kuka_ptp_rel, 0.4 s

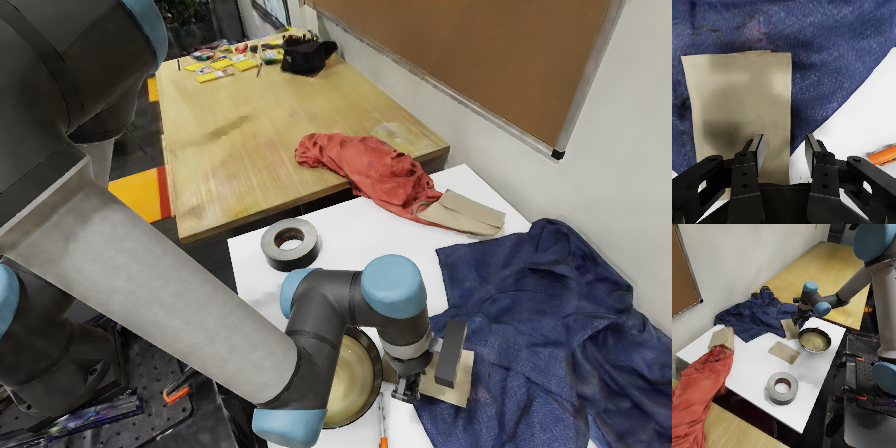R joints -226 -52 114 -161 -91 11, 504 -325 59, 11 -12 -99, -83 -55 -2, 37. Camera 308 -492 711, 31 63 -71, 84 -53 -10

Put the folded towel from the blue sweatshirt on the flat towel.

PTP_REL {A1 0.02, A2 0.98, A3 0.01, A4 -1.13, A5 0.11, A6 0.05}
GRIP(0.1)
